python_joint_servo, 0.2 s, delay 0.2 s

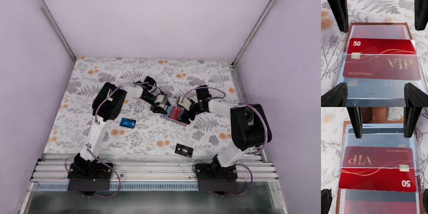R joints 13 97 48 -20 -31 -51, 311 -147 43, 19 57 -80, 94 -35 -2, 92. L joints -31 141 95 -25 62 68, 348 -71 22, -31 -85 -43, -94 34 0, 59. Camera -110 4 850, 49 -4 -87, 0 -100 4
right.servo_j([0.229, 1.695, 0.840, -0.347, -0.544, -0.893])
right.gripper.move(0.092)
left.servo_j([-0.536, 2.454, 1.662, -0.438, 1.089, 1.194])
left.gripper.move(0.059)

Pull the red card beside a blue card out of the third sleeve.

right.servo_j([0.283, 1.686, 0.806, -0.255, -0.486, -0.805])
right.gripper.move(0.093)
left.servo_j([-0.539, 2.461, 1.669, -0.465, 1.057, 1.205])
left.gripper.move(0.058)
